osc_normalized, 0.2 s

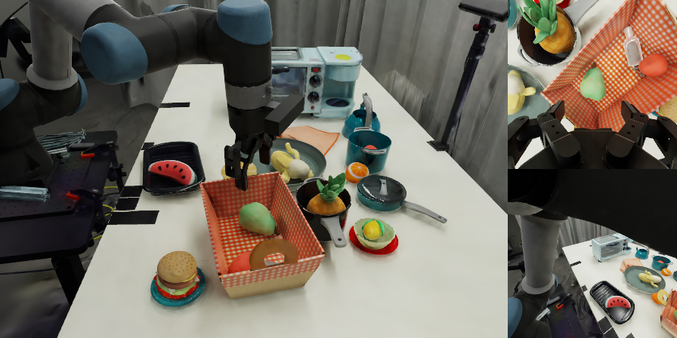R 562 -355 165, 7 10 -99, -66 -74 -12, 80. Camera 450 -928 542, 16 83 -54, 98 -19 0

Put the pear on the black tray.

[0.017, 0.027, -0.231, -0.045, -0.008, 0.014, -0.89]
